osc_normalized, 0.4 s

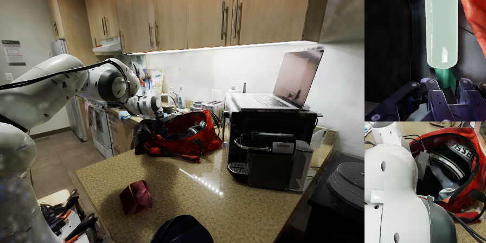R 671 325 22, 4 -17 -98, -97 -25 1, 23. Camera 93 -515 530, 63 70 -33, 74 -67 -2

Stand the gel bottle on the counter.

[0.005, 0.000, 0.005, 0.007, -0.004, 0.000, 1.00]
